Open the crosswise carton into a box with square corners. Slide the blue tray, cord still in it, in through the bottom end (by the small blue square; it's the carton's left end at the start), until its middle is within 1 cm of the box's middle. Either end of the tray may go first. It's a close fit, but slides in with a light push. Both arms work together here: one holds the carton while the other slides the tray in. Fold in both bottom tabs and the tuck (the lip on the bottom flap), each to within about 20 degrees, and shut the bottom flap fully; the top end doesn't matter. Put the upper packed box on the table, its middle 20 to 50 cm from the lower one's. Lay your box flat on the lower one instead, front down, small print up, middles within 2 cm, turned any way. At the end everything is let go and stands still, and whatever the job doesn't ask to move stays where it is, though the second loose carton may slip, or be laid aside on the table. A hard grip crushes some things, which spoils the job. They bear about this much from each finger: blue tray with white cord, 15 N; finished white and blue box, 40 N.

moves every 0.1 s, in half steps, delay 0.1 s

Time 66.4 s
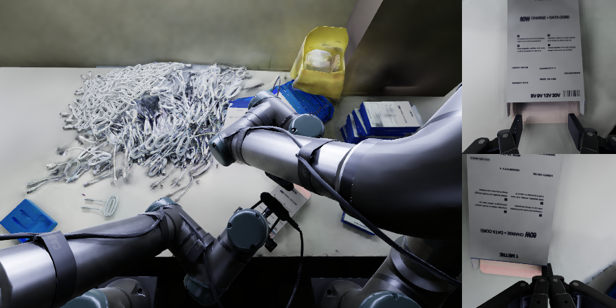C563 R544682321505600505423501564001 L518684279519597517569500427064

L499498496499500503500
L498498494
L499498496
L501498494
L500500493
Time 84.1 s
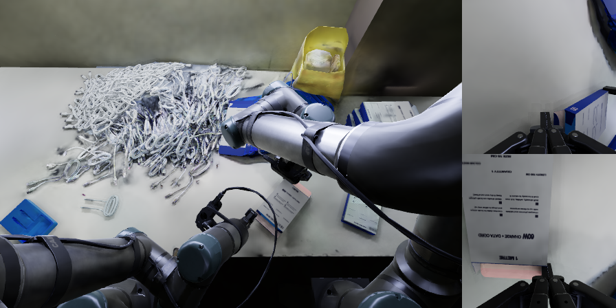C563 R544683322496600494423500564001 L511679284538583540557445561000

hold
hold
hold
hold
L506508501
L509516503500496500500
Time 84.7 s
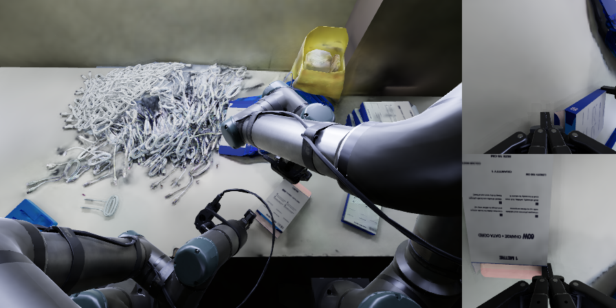C563 R544683322496600494423500564001 L512680284539582542556443560000

L513514508
L511506509
L508492509
L506486505
L506480505
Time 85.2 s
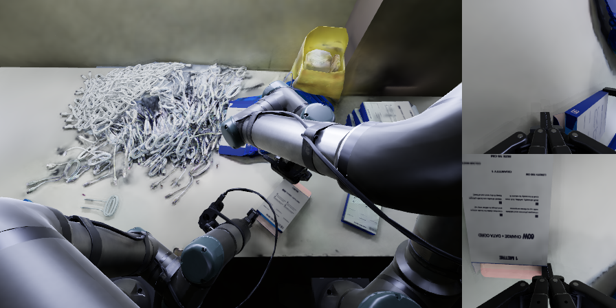C563 R544683322496600494423500564001 L514681286538582542555443561000

L507480507
L508482509
L510482510
L511484512
L510486510
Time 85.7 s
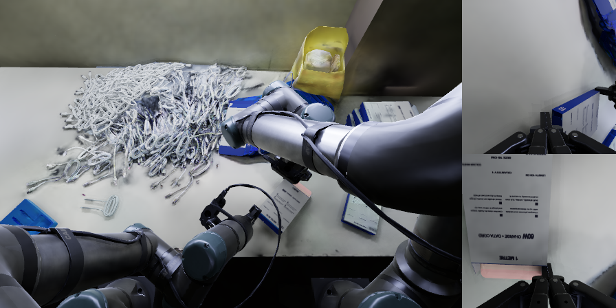C563 R544683322496600494423500564001 L515678287538582542555443561000

L510490510
L510492510
L508496509
L507498507
L506500505
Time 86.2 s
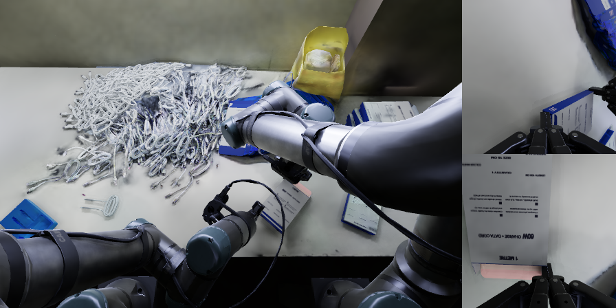C563 R544683322496600494423500564001 L517676289538582542555443561000

L503500505
L502500503
hold
L498496497
L493490493
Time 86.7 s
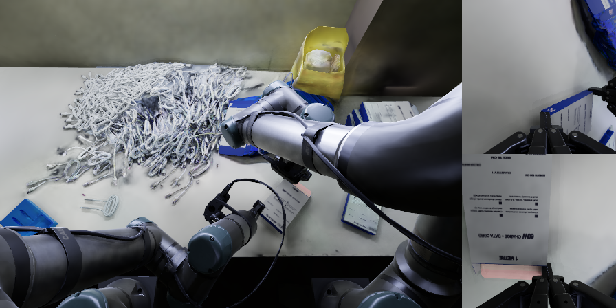C563 R544683322496600494423500564001 L517676290538582542555443561000

L487470485
L483454482
L486426483
L488414486
L495436493
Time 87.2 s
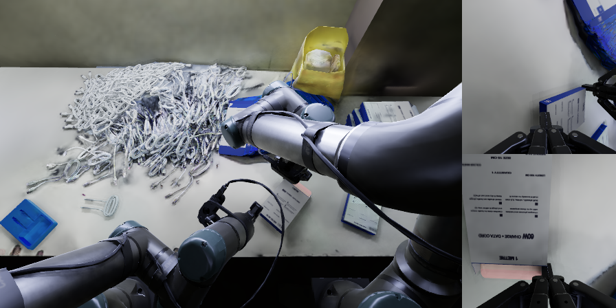C563 R544683322496600494423500564001 L514667286538582542555443561000

L499472498
hold
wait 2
R500500500505500497500
R500498500512500489500
R500496500517500486500
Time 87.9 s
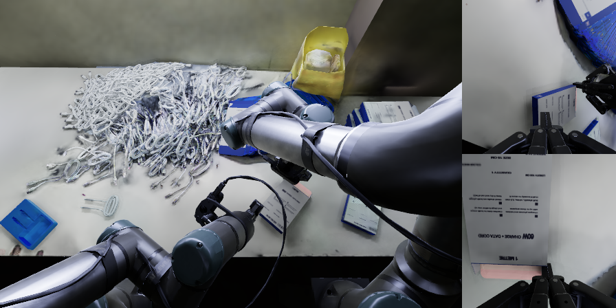C563 R544683322498600497423501564001 L514661286538582542555443561000

R500496500516500484500
R500486500516500492500
R498474501517500496500
R528450502513500501500
R558436504507500500500
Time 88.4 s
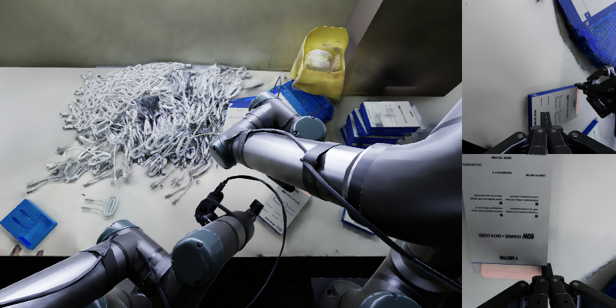C563 R544680321505600509423499563001 L514661286538582543555443561000

R564446502
R544468501
R530484501
R530484501
R532484500
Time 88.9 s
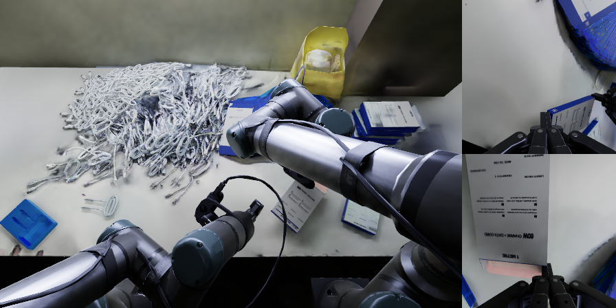C563 R555670322505599511423497563001 L514661286538582543555443561000

R532484500
R526486499
R526492499
R529496500
R534496501
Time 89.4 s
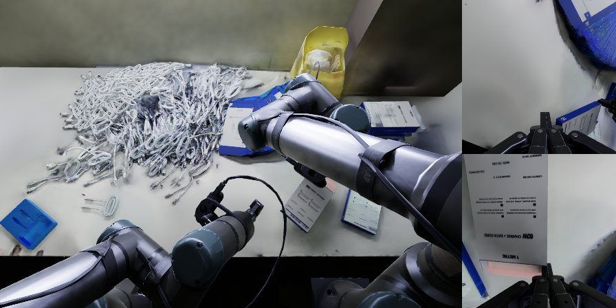C563 R562668322505599510423498563001 L514661286538582543555443561000

R533496502
R533496502
R533498502
R534496501
R526498502
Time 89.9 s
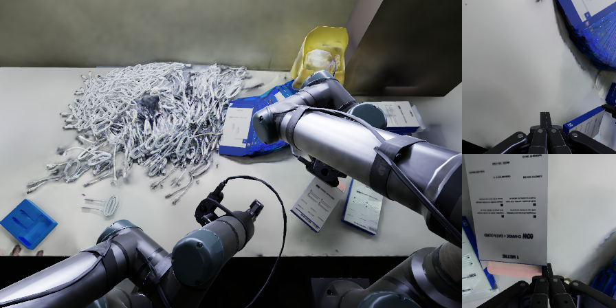C563 R569668322505599510423498563001 L514661286538582543555443561000

R526498502
R527500501
R534500501
R534500501
R533498502
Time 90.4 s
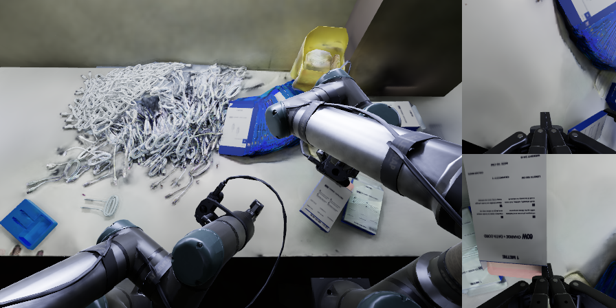C563 R575668322505599510423498563001 L514661286538582543555443561000

R533498502
R533498502
R530500501
R528500502
R530500501
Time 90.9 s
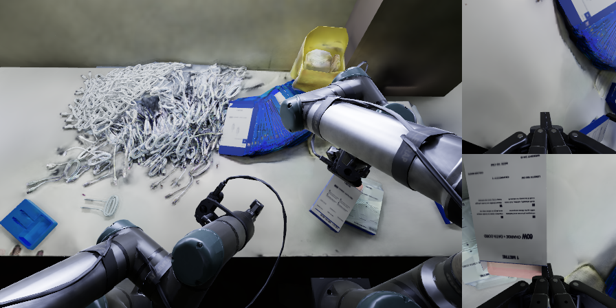C563 R582668322505599510423498563001 L514661286538582543555443561000

R533500502
R533500502
R534500504
R534500504
R534500504
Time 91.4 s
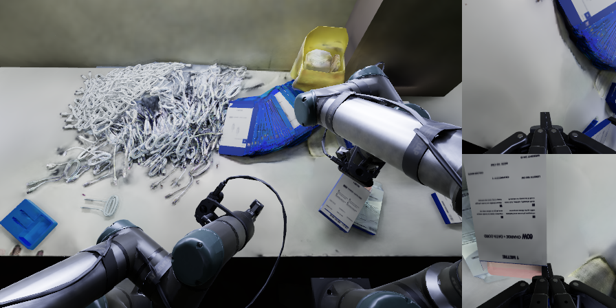C563 R590668322505599510423497563001 L514661286538582543555443561000

R528500502
R528500502
R528500502
R530500501
R528502502
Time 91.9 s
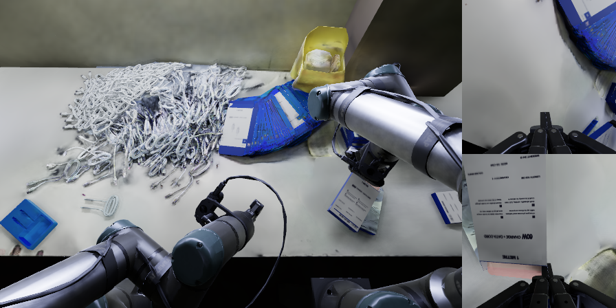C563 R596668322505599510423497563001 L514661286538582543555443561000

R526502502
R524502503
R517500500
R516500501
R516500501
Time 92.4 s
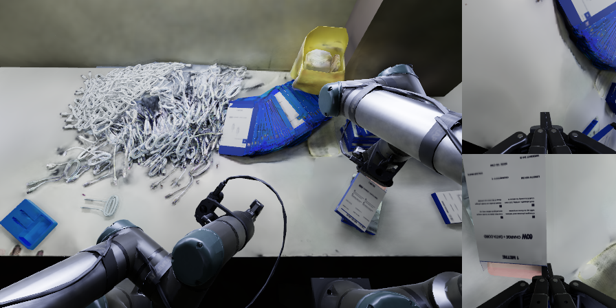C563 R602669322505599510423497563001 L514661286538582543555443561000

R517502503
R514502503
R513502501
R513502501
R511502502
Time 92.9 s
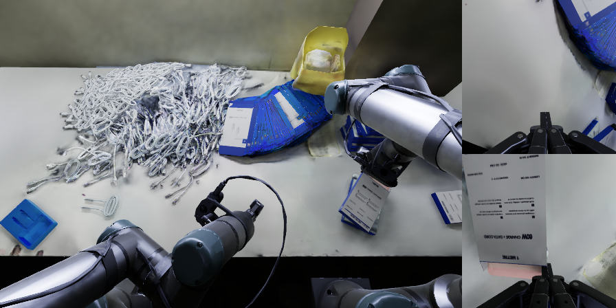C563 R605669322505599510423497563001 L514661286538582543555443561000

R509500503
R508500502
R508500502
R507502500
R508500502
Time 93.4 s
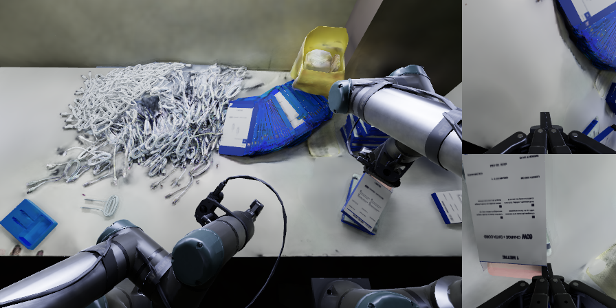C563 R606669323505599510423497563001 L514661286538582543555443561000

R507500503
R507500503
R506502501
R507500500
R507500500
